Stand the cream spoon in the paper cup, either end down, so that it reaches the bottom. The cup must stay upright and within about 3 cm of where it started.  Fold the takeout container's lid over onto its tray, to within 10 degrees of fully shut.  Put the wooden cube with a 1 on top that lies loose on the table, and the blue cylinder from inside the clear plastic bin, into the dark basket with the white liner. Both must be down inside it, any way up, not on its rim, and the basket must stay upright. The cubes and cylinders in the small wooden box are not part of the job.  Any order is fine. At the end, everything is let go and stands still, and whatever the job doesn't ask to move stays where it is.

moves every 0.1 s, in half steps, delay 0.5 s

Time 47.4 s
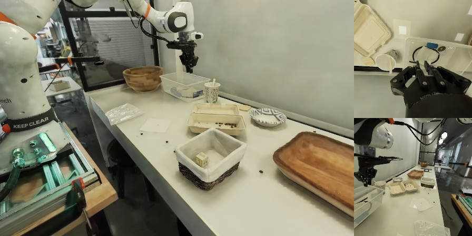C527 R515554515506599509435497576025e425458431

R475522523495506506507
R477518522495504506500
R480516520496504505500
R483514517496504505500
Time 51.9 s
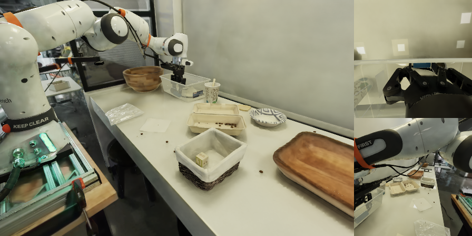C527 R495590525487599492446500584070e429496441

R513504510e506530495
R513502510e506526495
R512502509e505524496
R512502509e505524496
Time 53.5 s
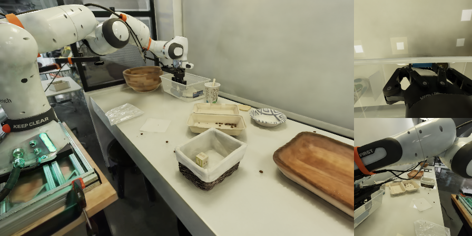C527 R496594527489599494446499584070e429500441

R499500498498502501460e505522496
R497500500498500501460
R494500499498500504460
R493500498498500504460
R496500498500500503460e505512496
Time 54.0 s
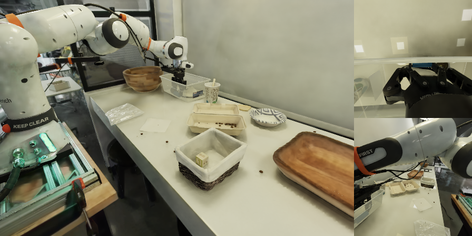C527 R496594527490599494446500584068e429500441

hold
hold
R502500496
R502500496
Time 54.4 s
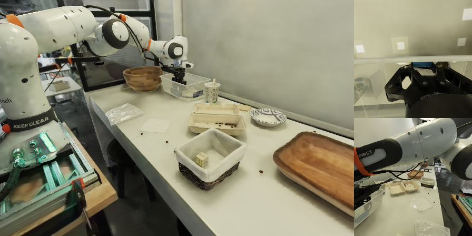C527 R496594527490599493446500584059e429501441

R504454499
R507408502
R508364504502500499490
R505332504502500496490
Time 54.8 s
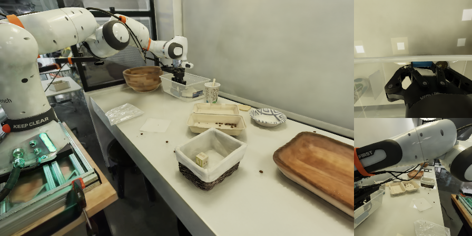C527 R496594527489599493446500584059e429502441

R500320493504500492490
R491324477503502490490
R484364445501508492490
R484404417501514494490e443296463
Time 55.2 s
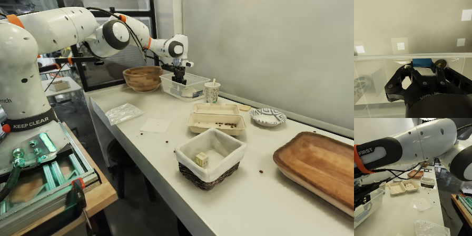C527 R497589528489599493447500585059e429500440

R486440396499518496490e446314450
R484468380499520498490
R478482379500522500490
R475486382500522500490
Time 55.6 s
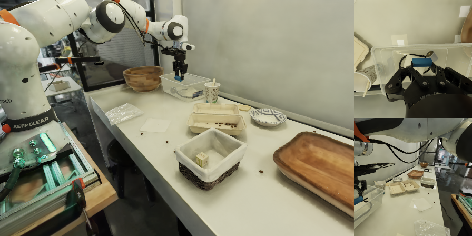C527 R500565530494600497448499585059e428485440

R472488409499516498490
R472486409500516497490
R475486409499518496490
R480486398499520496490
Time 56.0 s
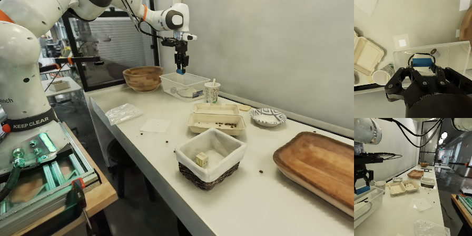C527 R504555518496600498457500590059e423465436

R477486418499514496490
R477486415499514496490
R476486413499516496490
R480486403499520496490
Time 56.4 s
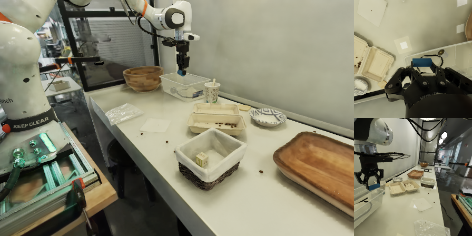C527 R505554505494600499467499594059e421455431

R477488422501514494490
R477488418501514494490
R475488416501516494490
R477490405499518496490
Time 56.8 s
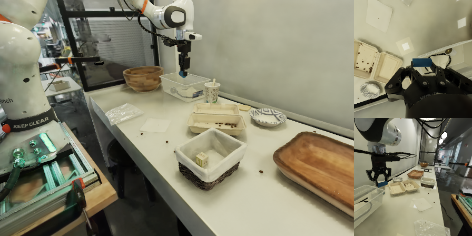C527 R507553493494600499477500597059e419448426

R474490425499512496490
R476490423499512496490
R476492421501514494490
R479494408501516494490
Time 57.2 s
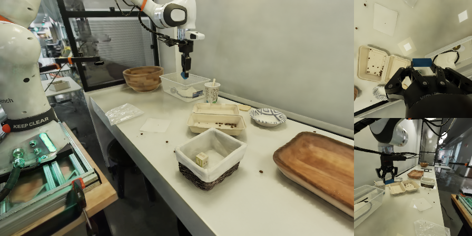C527 R509552481495600499487500599059e418443422

R477494425502512496490
R476494423500512497490
R478494419500514497490
R481496410502516496490
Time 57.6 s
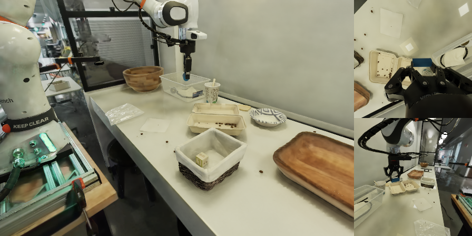C527 R510552470495600499497501600059e417438417

R479498428502510496490
R480498425502512496490
R479498424502512496490
R480500413500514497490
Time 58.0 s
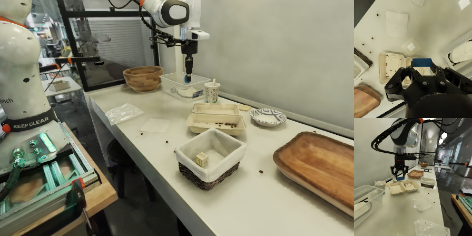C527 R512552458496600499507501600059e416435413

R477500432500510497490
R478500429502510496490
R480500425502512496490
R480502415502514496490
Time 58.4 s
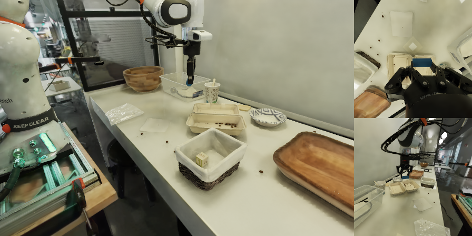C527 R514552446496600500516501599059e415433409

R478502434500510497490
R479502431500510497490
R481502430502510496490
R483504420502514496490
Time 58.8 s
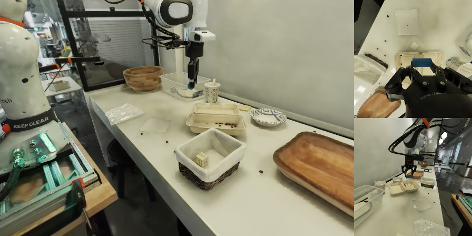C527 R515552434496600500525501597059e415431406

R479502438502510496490
R480502435502510496490
R480502435502512496490
R483504426502514496490
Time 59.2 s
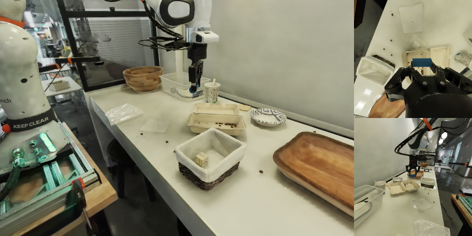C527 R517552422496600500534502594059e416430402

R480504443502510496490
R480506440503510498490e490482453
R482506439503512498490e491482454
R484506427503514498490
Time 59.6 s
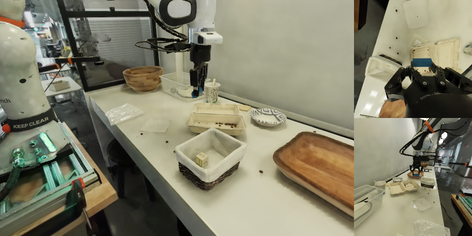C527 R519553410497600500542502591059e417429399

R484504447502508496490
R484504447502508496490
R485504446502510496490
R487506432502512496490
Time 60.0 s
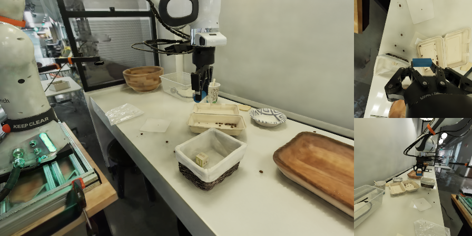C527 R520553398497600499550502587059e418429397

R486506448502510496490
R488508444502512496490
R492512442502512496490
R495514432502514496490
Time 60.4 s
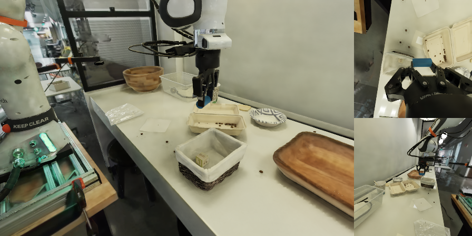C527 R521554387497600499557502582059e420429393

R494516448502510496490
R497520442502510496490
R502522439500510497490
R505524426500512497490
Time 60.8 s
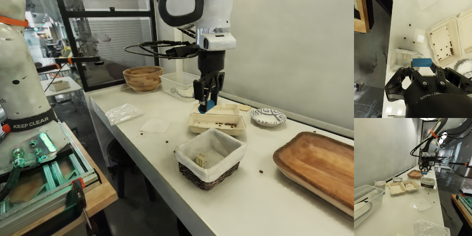C527 R522553375498600500564502577059e421429391

R506522444500506497490
R504546458499504498490
R503570470499502498490
R502588476499502498490
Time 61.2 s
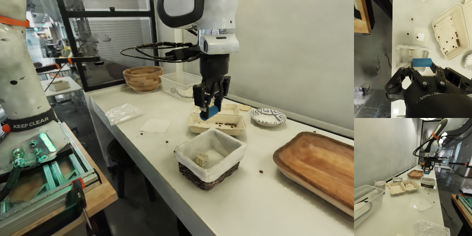C527 R522554364499600501572501570059e423429389

R502604486
R501612494
R500608503
R499586506499494498490
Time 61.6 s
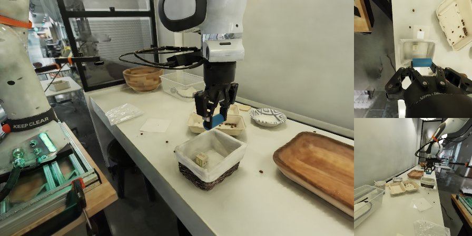C527 R524557354499600501578500563059e427432388

R499572508500494497490
R499558508500492497490
R499550508502492496490
R498544507502492496490
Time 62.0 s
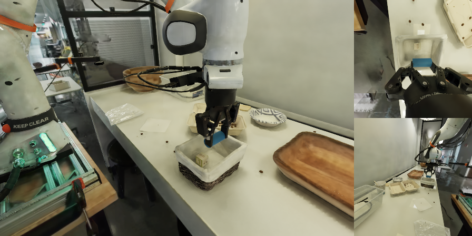C527 R524570351499600501580500560059e434438390

R498540507500492497490
R496534508500492497490
R497530510500490497490
R497526510500490497490
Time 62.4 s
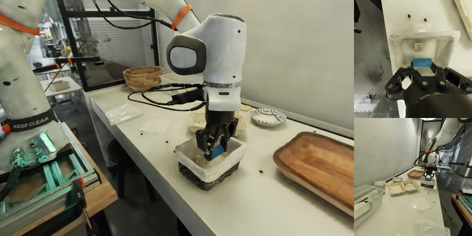C527 R524581351498600500580501559059e440444391

R496526508501492494490
R496526508501492494490
R493520508502492496490
R493514508500492497490
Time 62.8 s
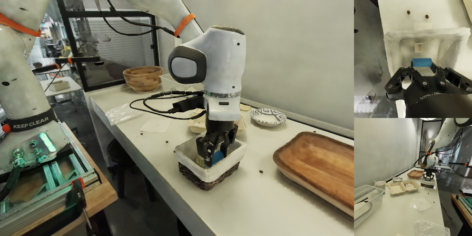C527 R524586351498600500581501559059e442447391

R494508509500492497490
R496504511500492497490
R493504510500492497490
R493504510500492497490
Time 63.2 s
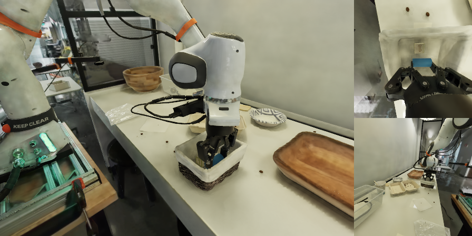C527 R525589351498600501580501559059e444449391

R492504509500492497490
R489502506
R488500501
R491496502
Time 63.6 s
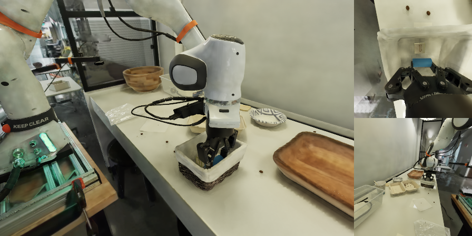C527 R525590351498600500580501560059e444449391

R494492502
R496490505
R498490504
R498494504
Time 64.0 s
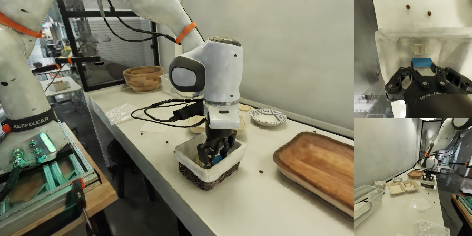C527 R525591352499600500578500562059e445450391

hold
hold
hold
hold
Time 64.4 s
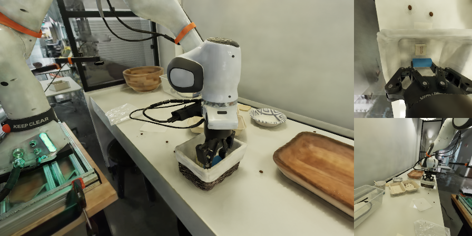C527 R524591352500600500578500563059e444449391

hold
hold
hold
hold
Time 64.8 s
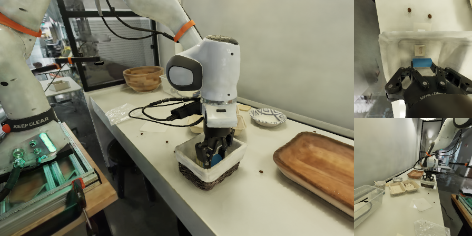C527 R524590352500600501578499563059e444448390

hold
hold
R502502496500500500514
R502502496500500500508
R500502497500500500508
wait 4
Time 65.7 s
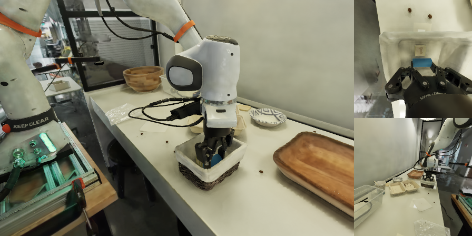C527 R524590352500600501578499563062e444448390

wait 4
R503456500
R503410500
R502372516
R496346538503502500500
R488348578504498499500
R480362607504496499500
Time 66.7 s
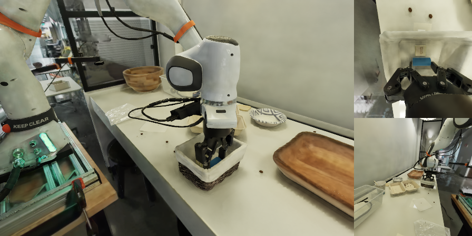C527 R523590352500600501578500563067e443447390

R472400620504494499460
R468432618504492502460
R468456608504492502464
R469476600501492502473
